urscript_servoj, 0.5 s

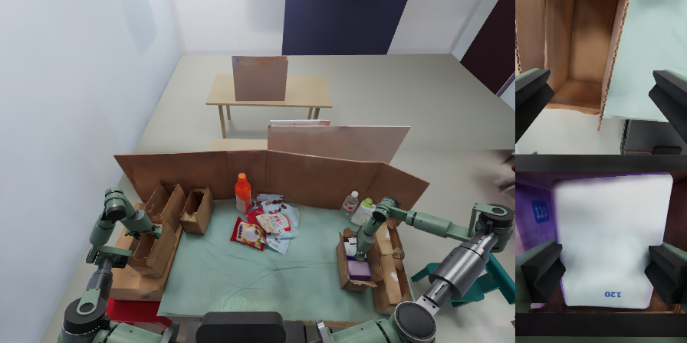R joints -11 22 -7 -101 91 66 -39, 405 -504 120, 0 0 -100, 99 -11 0, 59. L joints 35 62 -79 -110 -72 142 -67, 414 457 270, 1 0 -100, 4 -100 1, 75. Camera -77 -31 1254, 67 0 -75, -1 -100 -1
servoj([-0.1902, 0.3785, -0.1293, -1.7551, 1.5812, 1.1462, -0.6812]) # right
rq_move(55) # right
servoj([0.6029, 1.0890, -1.3750, -1.9204, -1.2536, 2.4778, -1.1667]) # left
rq_move(0) # left

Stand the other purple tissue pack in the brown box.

servoj([-0.1976, 0.3835, -0.1303, -1.7520, 1.5759, 1.1373, -0.6771]) # right
rq_move(3) # right
servoj([0.6030, 1.0932, -1.3731, -1.9259, -1.2557, 2.4798, -1.1760]) # left
